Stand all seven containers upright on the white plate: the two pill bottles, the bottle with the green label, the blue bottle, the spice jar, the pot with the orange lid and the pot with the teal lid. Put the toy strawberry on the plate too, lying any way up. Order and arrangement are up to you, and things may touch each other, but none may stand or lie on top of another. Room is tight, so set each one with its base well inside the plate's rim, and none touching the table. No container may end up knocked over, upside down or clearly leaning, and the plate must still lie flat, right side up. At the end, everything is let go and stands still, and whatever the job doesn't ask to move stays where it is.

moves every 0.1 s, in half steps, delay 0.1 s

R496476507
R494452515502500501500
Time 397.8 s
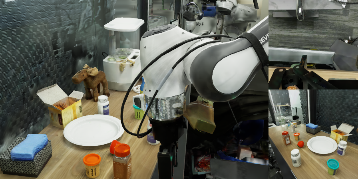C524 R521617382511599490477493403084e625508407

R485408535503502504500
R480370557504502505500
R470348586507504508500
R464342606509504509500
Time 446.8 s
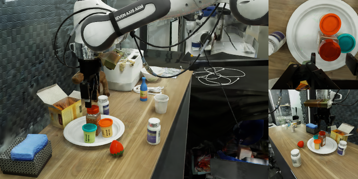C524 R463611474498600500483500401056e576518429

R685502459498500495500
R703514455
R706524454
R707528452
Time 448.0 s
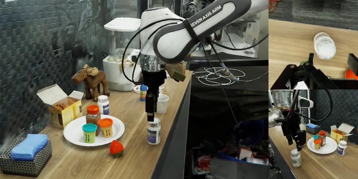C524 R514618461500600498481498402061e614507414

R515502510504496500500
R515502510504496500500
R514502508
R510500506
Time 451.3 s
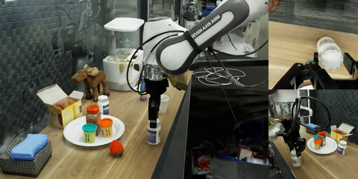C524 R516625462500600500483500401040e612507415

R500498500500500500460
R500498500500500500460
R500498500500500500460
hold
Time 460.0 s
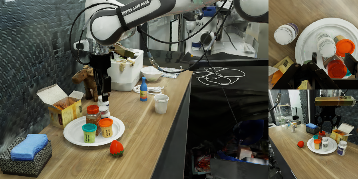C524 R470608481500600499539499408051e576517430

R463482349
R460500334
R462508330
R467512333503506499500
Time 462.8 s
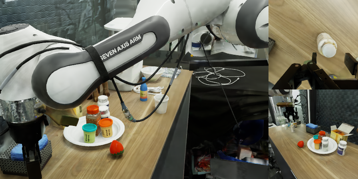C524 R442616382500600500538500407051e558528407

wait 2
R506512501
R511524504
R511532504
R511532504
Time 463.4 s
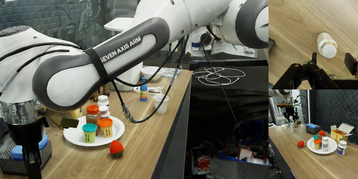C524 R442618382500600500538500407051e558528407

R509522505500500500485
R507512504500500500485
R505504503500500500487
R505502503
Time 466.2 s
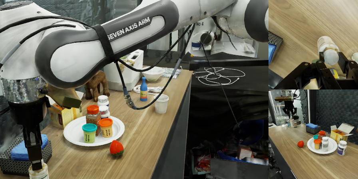C524 R443599384498600502537503407027e563524408

R513396612497522494490
R518430649495536493490
R521450665492546493490
R523458664492556493490
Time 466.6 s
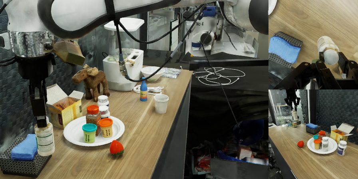C524 R445584405498600503522503402027e567521412

R526458659494562494490
R529458653494566494490
R528454648493570496490
R526454647493572496490
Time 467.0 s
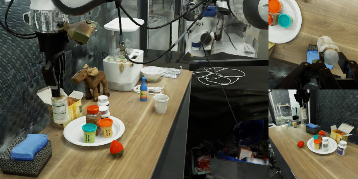C524 R449578432498600503488503401027e569519418

R522452650493572496490
R520454650493570496490
R514456652492568498490
R509460653492564498490
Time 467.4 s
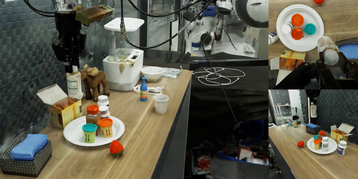C524 R455571458499600503453502412027e569520424

R503464655493560496490
R499490641493548496490
R494516627493538496490
R487574582495524497490
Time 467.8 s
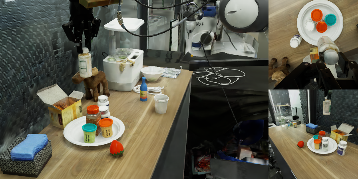C524 R459566483499600503430501429027e566524431

R483618543495514497490
R479646509494506499490
R483660490
R491634483
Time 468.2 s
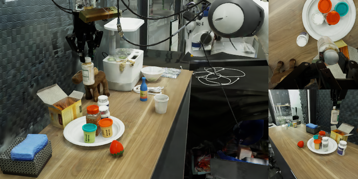C524 R457584491500600502426502433027e563527434

R496606479
R496560477
R496526477
R496506477
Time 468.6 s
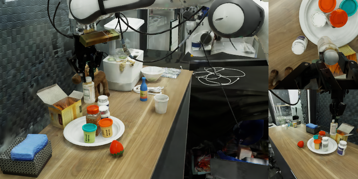C524 R457597491501600501426502433027e563527434

R496498479
R495498481
R495500484
R496504491
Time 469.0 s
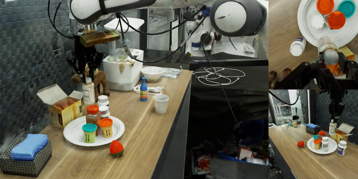C524 R457597488500600500426500433027e564526434

R497504496
R497504501
hold
hold
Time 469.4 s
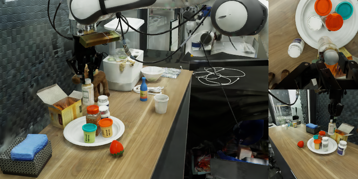C524 R457597488500600500426500433027e564526434

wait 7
R495526504
R493552505
R496582503
R502602501
R511602497
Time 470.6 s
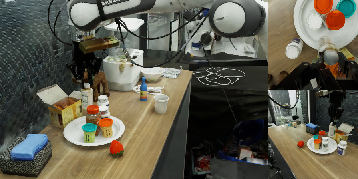C524 R456606489500600500426500433027e563527434

R518592492
R525566489
R528546486
R523522488
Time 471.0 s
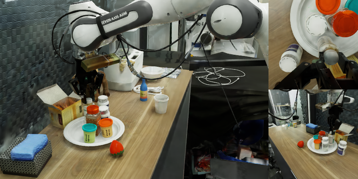C524 R457619489500600500425500433027e562528434

R520506488
R515494490
R514492492
R514494492
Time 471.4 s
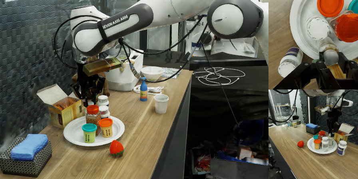C524 R458620488500600500425500433027e563527434

R512494491
R511496492
R507496495
R505498498
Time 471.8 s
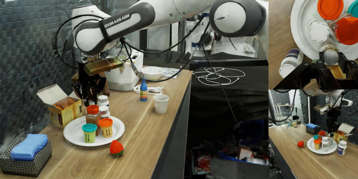C524 R459619487500600499425500433027e564526434

hold
hold
hold
hold
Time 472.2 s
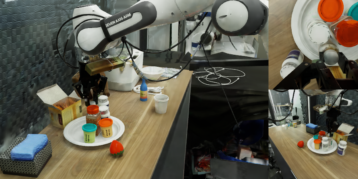C524 R460619487500600499426500433027e564526433

hold
hold
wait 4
R496500503501500498514
R496500503501500498512
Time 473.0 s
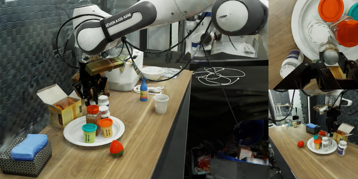C524 R460619487500600499426500433027e564526433

R496500503501500498512
R496500503501500498506
hold
hold
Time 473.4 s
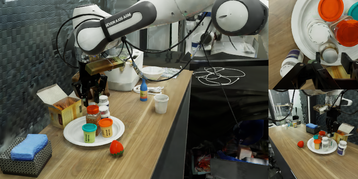C524 R459619487500600499426499433039e564526433

hold
hold
hold
hold
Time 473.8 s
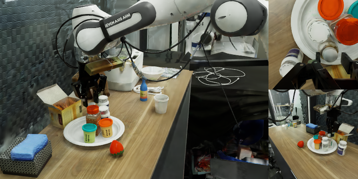C524 R459619487500600500426500433039e564526434

R504500497
R507472499
R505444503
R519436540
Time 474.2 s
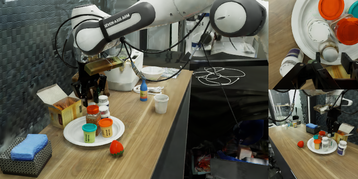C524 R459616488501600500426501433039e564526434

R534436578
R552474616499500502522
R561512637499500502522
R547546601497498501520
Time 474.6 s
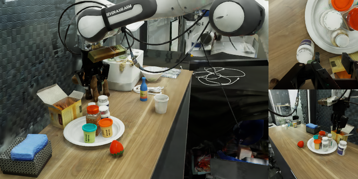C524 R466612504502600501425502433055e564527437

R523566561496498503510
R497552521
R483532502499498506500
R482512495498498508500
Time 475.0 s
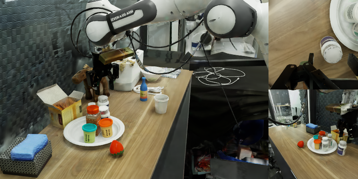C524 R470619509504600500426503433061e564529441

R484500496500500509500
R485496498500500509500
R487498499500500509500
R492500498499500506500
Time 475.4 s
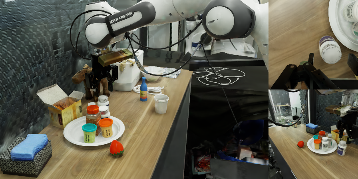C524 R468619509502600500426502433061e564529441

hold
hold
R504502497
R505502498
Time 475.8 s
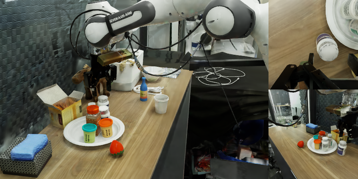C524 R467619509500600500426500433061e564529441

R505502498
R505500498
R505498498
R504496500
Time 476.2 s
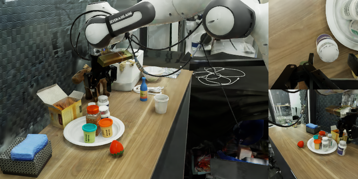C524 R467620509501600500426500433061e564529441

R504496500
R503496499
hold
hold
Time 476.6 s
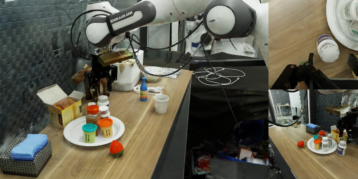C524 R468619509500600500426500433061e564529441

hold
hold
R498518499
R498532499
R498538499
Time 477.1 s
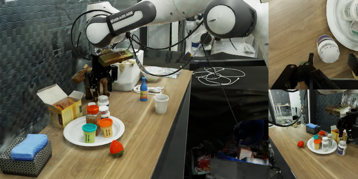C524 R468620509500600500426500433061e564529441

R496540500
R493528501500500500486
R490518501500500500486
R490512501500498500489
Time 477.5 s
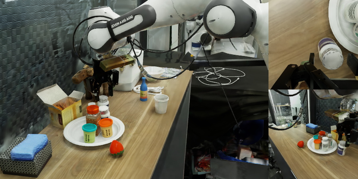C524 R469624509501600500426500433049e564529441

R490508501
R490508501
R490508501
R490508501
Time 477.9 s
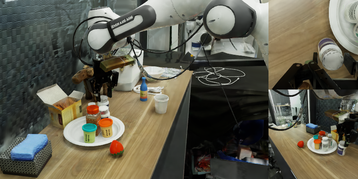C524 R469624509501600500426500433048e564529441

R490506501
R492502502
R494500503
R494496503
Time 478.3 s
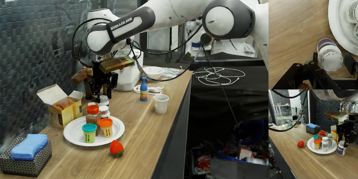C524 R468626508501600500426500432048e563530441

R495496504500502500460
R498498503500502500460
R500500500500502500460
R503500499500502500461
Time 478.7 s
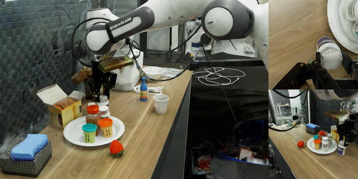C524 R467625509500600500426500432039e563530441

R503500499500502500461
R503500499500502500461
hold
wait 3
R503478499
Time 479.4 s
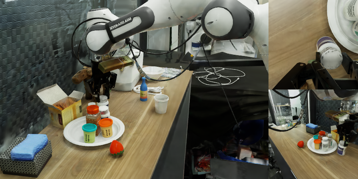C524 R467625509500600500426500433039e563530441

R503456499
R504410500
R506370497
R505338487499496497490
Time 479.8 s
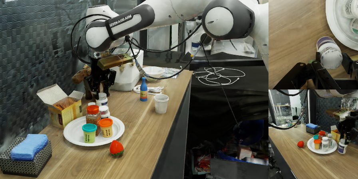C524 R466618509499600501426500433039e564529441

R500322479499494497490
R483342452500470496490
R465368428500444496490
R454408415501422494490
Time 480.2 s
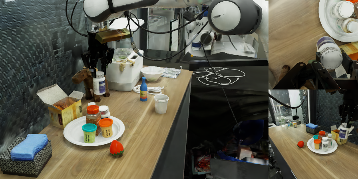C524 R463594504497600499433498426039e566527439

R450434417503412495490
R452450425506406494490
R453458433506404494490
R450468433506406494490
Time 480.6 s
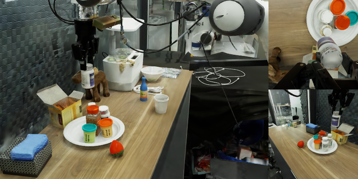C524 R455584489498600498471498404039e563528436

R448476430505410496490
R457516449505434496490
R472552468505456496490
R489592491505474496490
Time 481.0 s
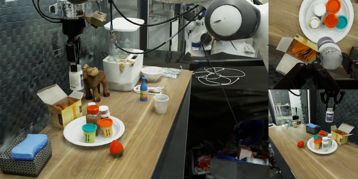C524 R448584478499600498506498400039e560530435

R494618506505484498490
R503610511505490498490
R510590508505492498490
R512548507505492498490
